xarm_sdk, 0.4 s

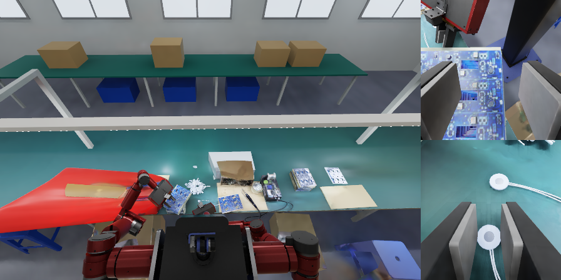R 409 36 19, 65 29 -71, 40 -91 0, 17. L 367 223 196, -31 -54 -78, -87 49 1, 43. Camera -126 -19 1318, 69 -2 -73, -3 -100 1
right.set_servo_cartesian([409.3, 36.3, 19.1, -180.0, -45.1, 23.8])
right.set_gripper_position(183)
left.set_servo_cartesian([366.9, 223.1, 195.9, 179.5, -38.4, -118.8])
left.set_gripper_position(465)

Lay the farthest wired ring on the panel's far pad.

right.set_servo_cartesian([409.1, 36.5, 24.7, -180.0, -45.2, 23.9])
right.set_gripper_position(175)
left.set_servo_cartesian([367.0, 223.3, 195.9, 179.5, -38.4, -118.8])
left.set_gripper_position(471)
